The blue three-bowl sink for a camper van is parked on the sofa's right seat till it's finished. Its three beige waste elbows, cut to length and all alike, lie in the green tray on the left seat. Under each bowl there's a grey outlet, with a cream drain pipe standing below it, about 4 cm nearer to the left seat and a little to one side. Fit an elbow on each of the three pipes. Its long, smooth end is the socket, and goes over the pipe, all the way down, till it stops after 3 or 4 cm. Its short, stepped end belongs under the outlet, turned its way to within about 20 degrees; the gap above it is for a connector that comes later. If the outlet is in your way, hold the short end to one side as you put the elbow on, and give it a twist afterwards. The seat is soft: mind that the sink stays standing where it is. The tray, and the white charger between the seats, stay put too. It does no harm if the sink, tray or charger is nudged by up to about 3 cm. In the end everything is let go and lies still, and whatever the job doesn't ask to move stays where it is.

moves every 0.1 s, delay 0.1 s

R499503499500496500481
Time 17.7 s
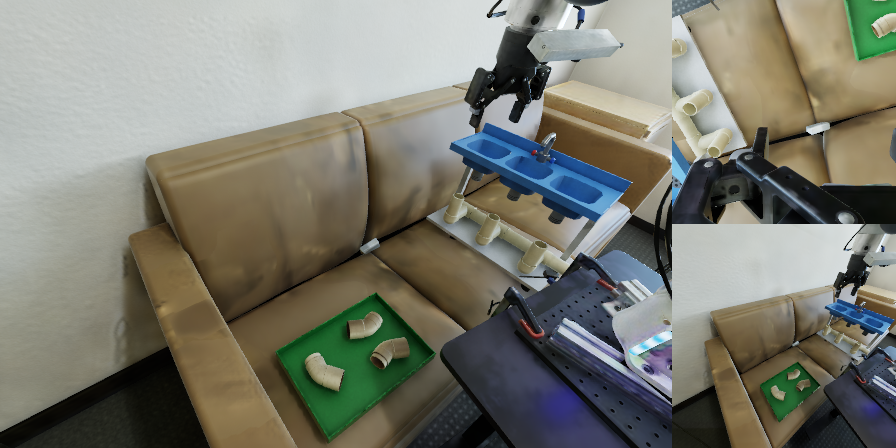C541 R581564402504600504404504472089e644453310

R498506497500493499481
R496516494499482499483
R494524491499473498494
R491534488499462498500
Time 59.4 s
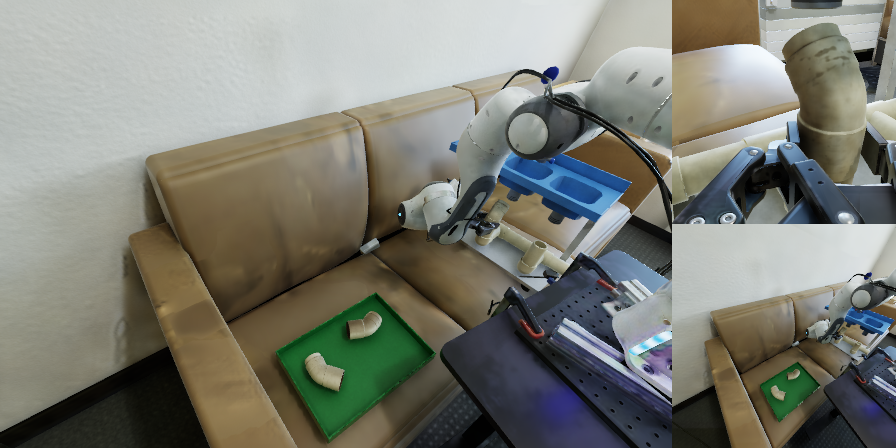C541 R645666458597517520520500402049e603551388

R500502499498505502490
R500503499498508502490
R500503499498511502490
R500503498498513501490
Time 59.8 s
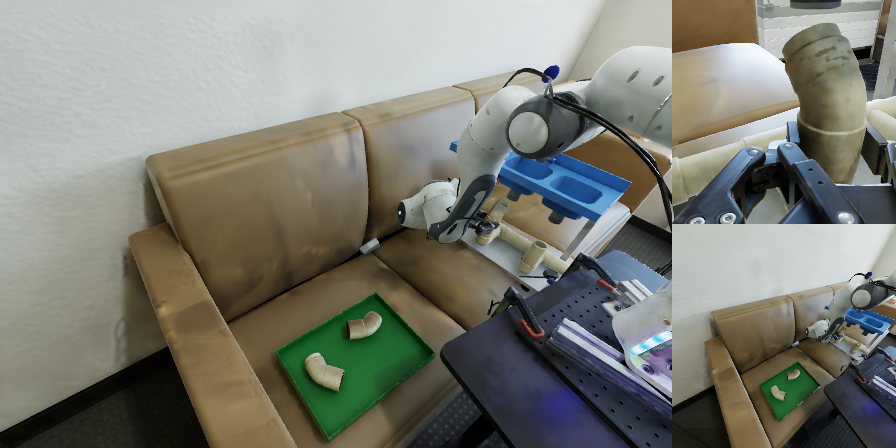C541 R645666458597518516517500401049e604551388

R500504498497514501490
R500505498497514500490
R500506498497514500490
R500506499497513500490
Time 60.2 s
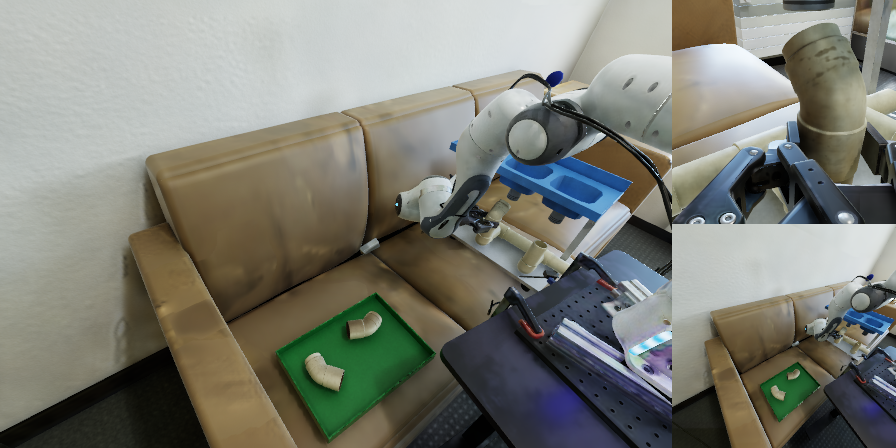C541 R645666457598518507507501400049e605555388

R500507499497511501490
R500507499497508501490
R500507499497506502490
R500506499497504502490
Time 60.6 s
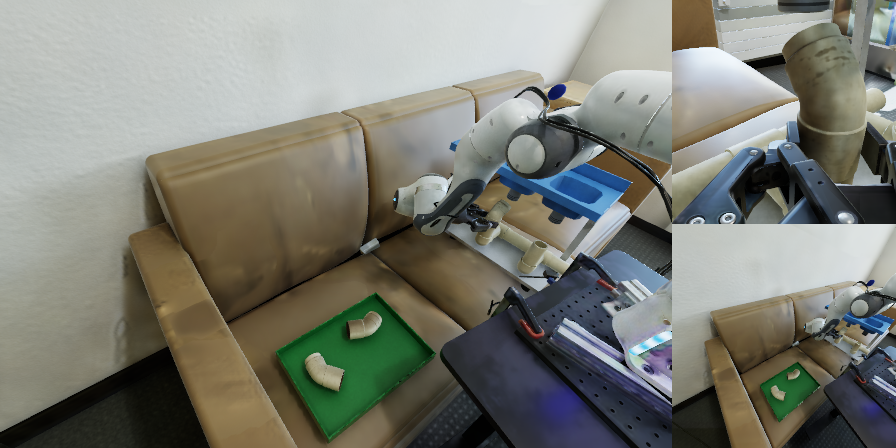C541 R645666457599517499499500400049e607561387

R500506499498503502490
R500506499498503502490
R500506499498503502490
R500506499498503502490
R500506499498503502490
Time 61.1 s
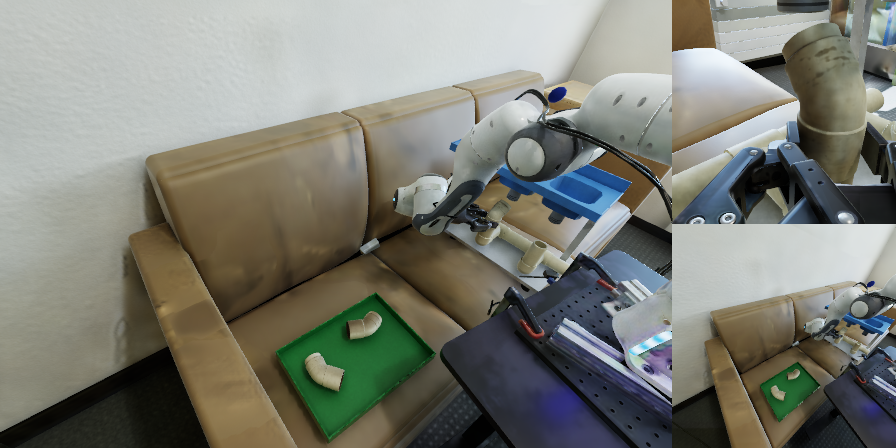C541 R645666457599517499499500400049e608562387

R500506499497503502490
R500506499497503502490
R500506499497503502490
R500506499498503502490
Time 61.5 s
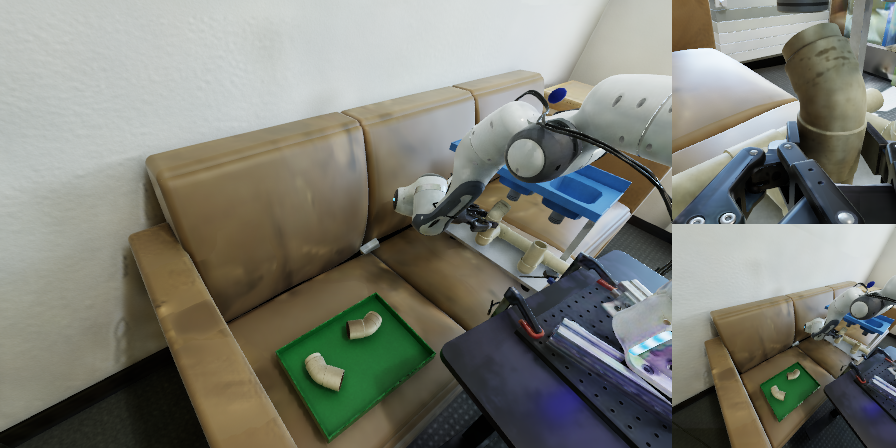C541 R645666457599517499499500400049e608562387

R500506499498502502490
R500506499498502502490
R500506499498502502490
R500506499498502502522
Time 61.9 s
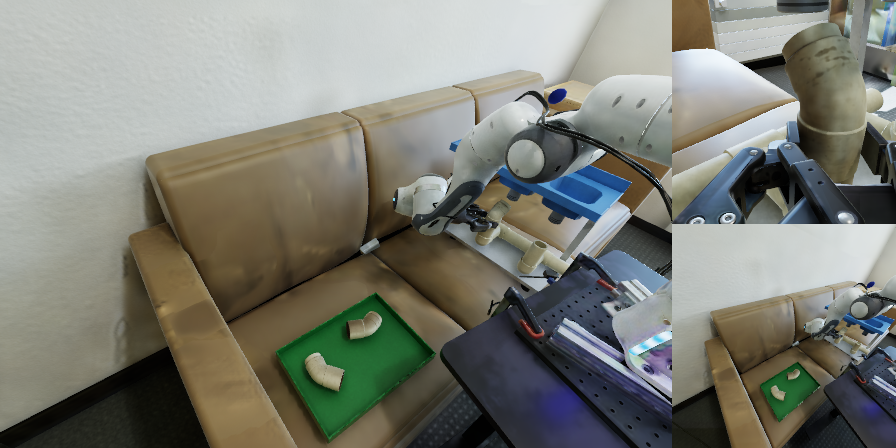C541 R645666457599517499499500400049e608562387

R500506499498502502522
R500506499498502502522
R498507498497502503515
R495508496497502503506
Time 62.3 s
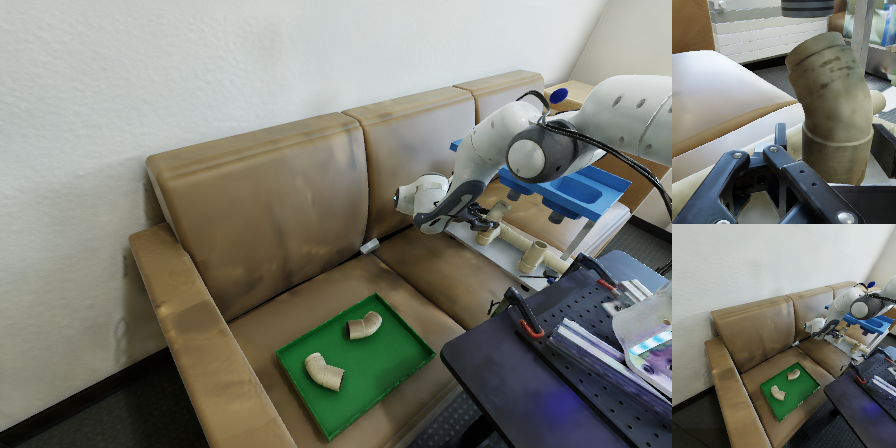C541 R647665459599517498498500400072e608563387

R493508494497501502500
R492507493
R494505494
R496501496
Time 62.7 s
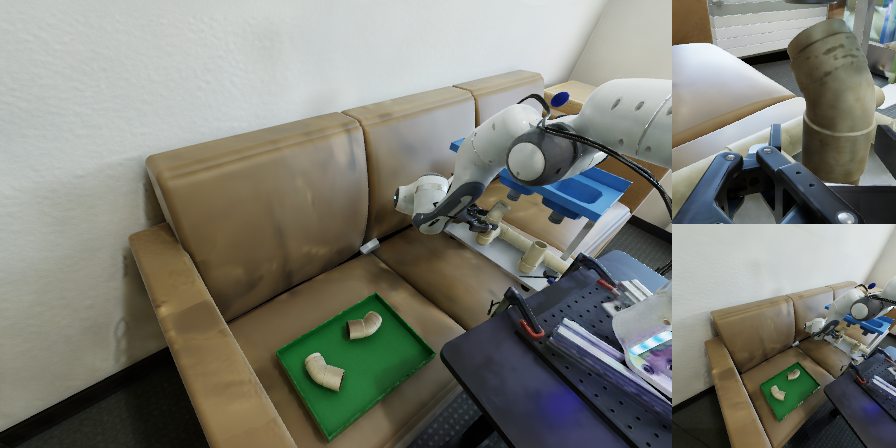C541 R646668458598519497497498400071e609564387

R498498498
R499496499
R500496499
R497495498
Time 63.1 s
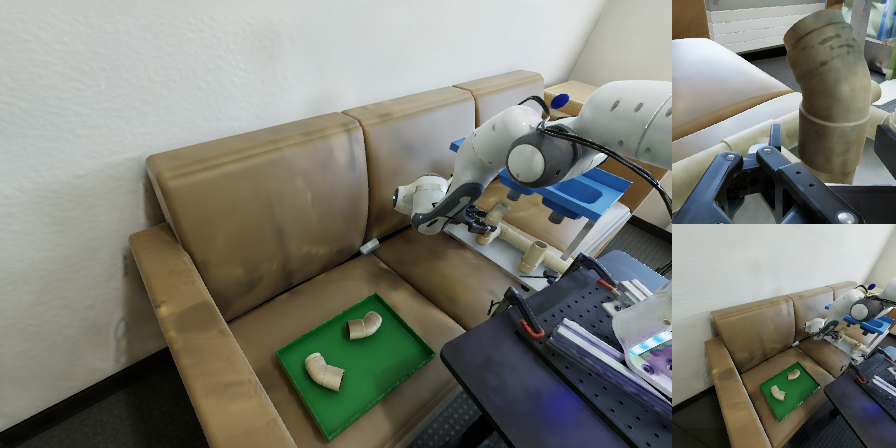C541 R645668457598520496497498400071e609565386

R493495497500498499500
R482494496500495499500
R473492494501492500500
R462490489500489501500
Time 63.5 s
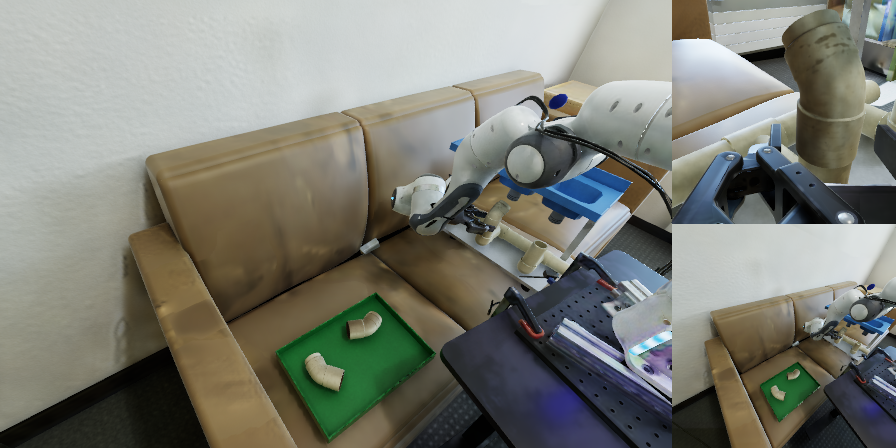C541 R642668457598519499499497400071e606564386

R455488486501488503500
R450489480500489507492
R449490475500490511493
R448493466498494517494
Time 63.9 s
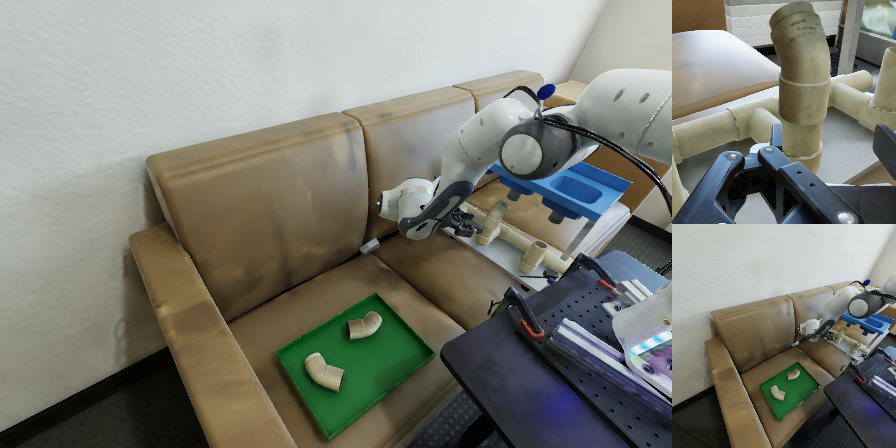C541 R626667451597524506507496400063e600556384

R449494459497497521500
R449495452495500524500
R449496446494502526500
R450497442494504528500e506427507
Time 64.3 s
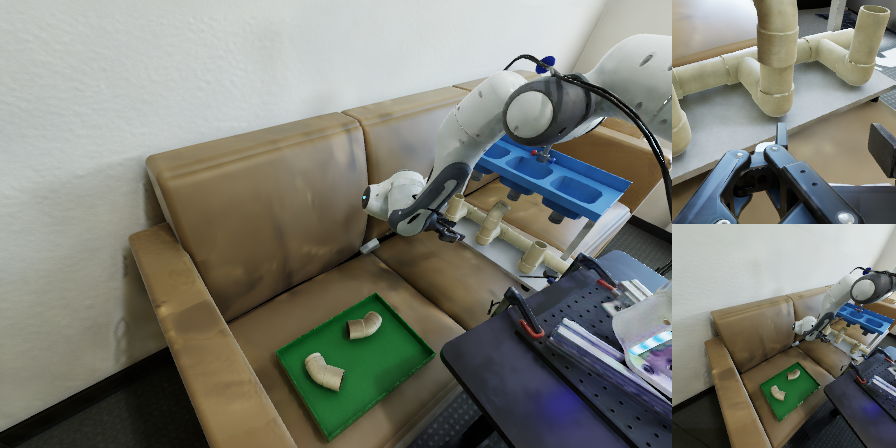C541 R607669440590543506510493401064e596542385

R451497441494504528500e509431506
R451497440494504528500
R451496439494504528500
R450496439494505528500
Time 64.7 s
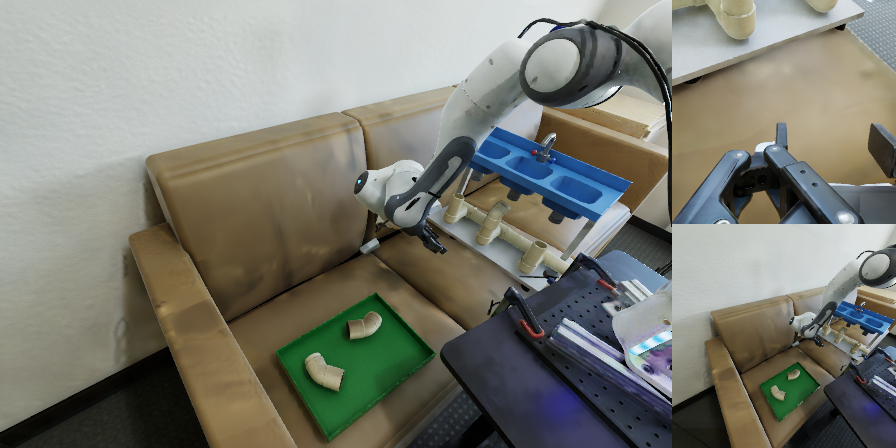C541 R589671425575566499509488401064e597529386

R450496439494505528500
R450496440494505527500
R450495440494504527500
R449495440495504527500
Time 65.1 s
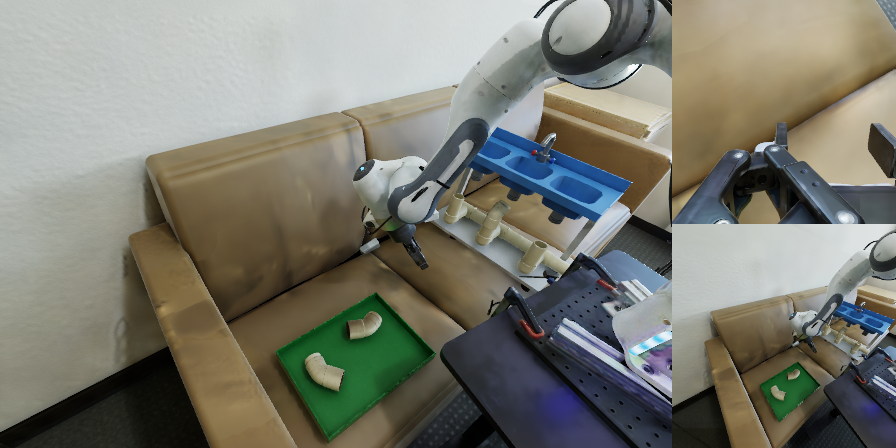C541 R573673411557582493509484402064e600521387

R449495440495504527500
R449494440495504527500
R448494440494504527500
R448494441495504527500e506488500
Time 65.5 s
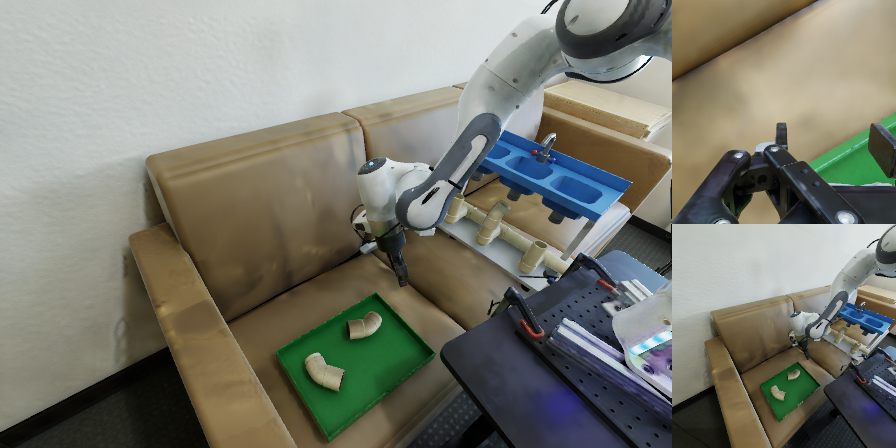C541 R553674393530594485511481402064e603518388

R448494442495503527500e502493499
R451494444496503526500
R453495446496503524500
R460497453497502520500
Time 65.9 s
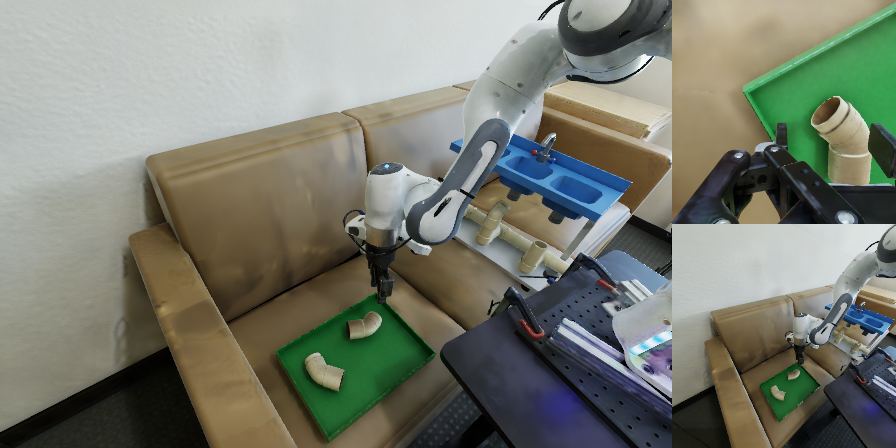C541 R536674379503598479513479403064e603519389

R466498458497501517500
R476498468498501513500
R484497476499501510500
R492496483500500506500
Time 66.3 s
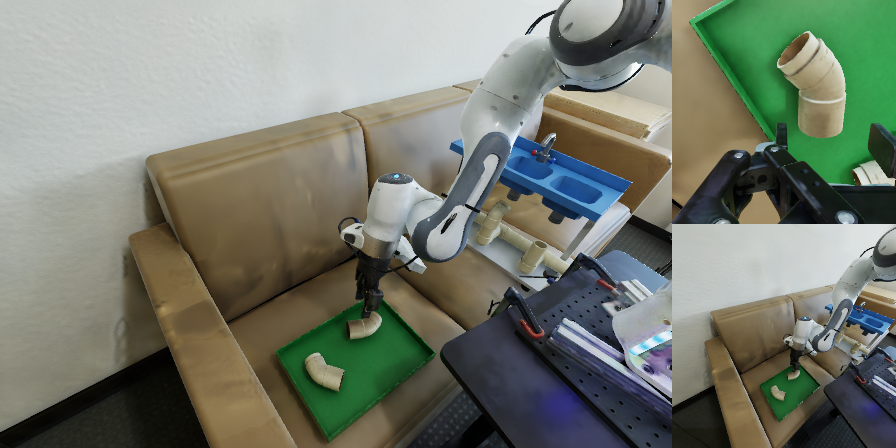C541 R526675370489597476514478403064e602522388

R498496488501500504500
R500496491
R502496492
R502496492
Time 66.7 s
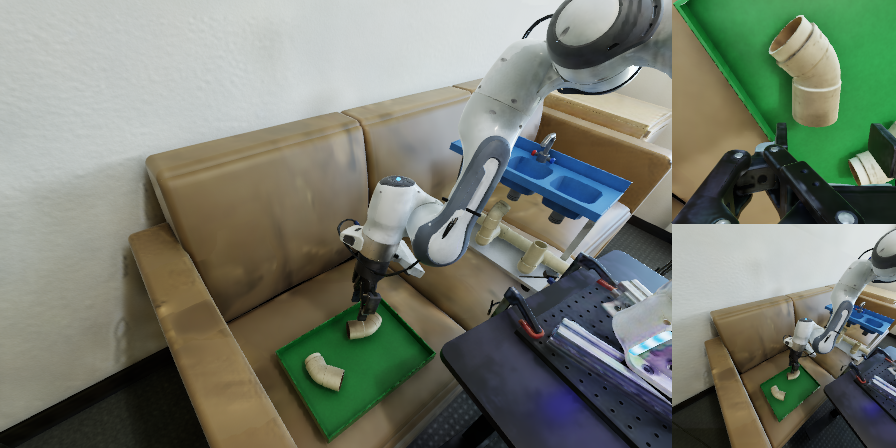C541 R525675369487596476514478403064e601522388

R503496492
R503496493
R503496495
R503495499
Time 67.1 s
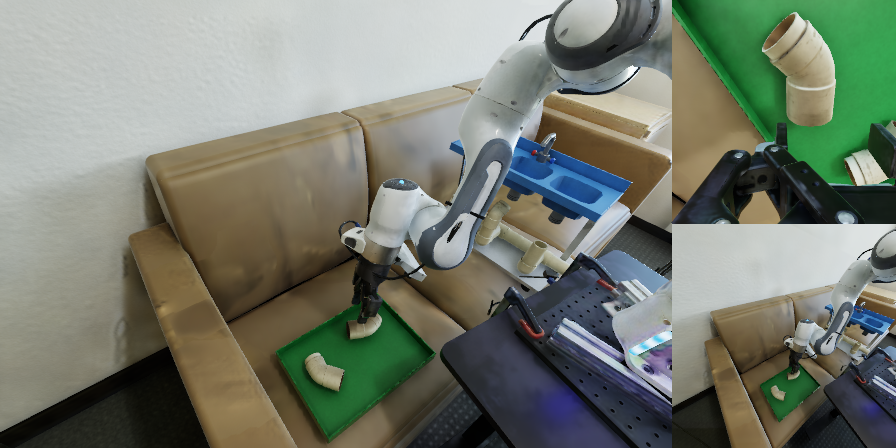C541 R525675367486596477515479403064e601522388

R502495501
R502495503
R501497502
hold
